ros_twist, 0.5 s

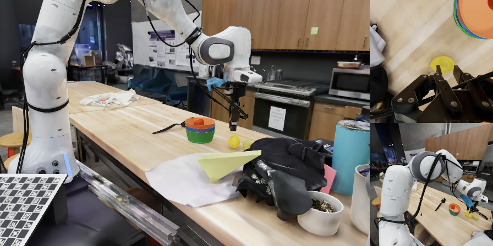R 491 -364 80, -1 0 -100, 79 61 -1, 31. Camera -303 -841 344, 72 64 -27, 67 -74 1

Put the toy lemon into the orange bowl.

twist: {linear: {x: 0.000, y: 0.000, z: 0.000}, angular: {x: 0.00, y: 0.00, z: 0.00}}
gripper: {position: 0.030}
